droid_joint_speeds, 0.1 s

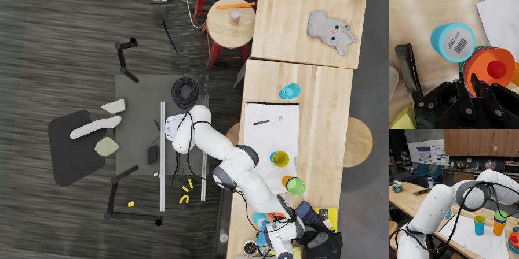R joints -31 37 -26 -86 30 108 -52, 447 -489 94, 6 26 -96, 25 93 27, 22. Camera 54 -4 2015, -2 0 -100, 100 0 -2

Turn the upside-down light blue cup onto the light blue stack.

[-0.05, -0.03, -0.02, 0.17, -0.05, -0.21, 0.04, 0.76]
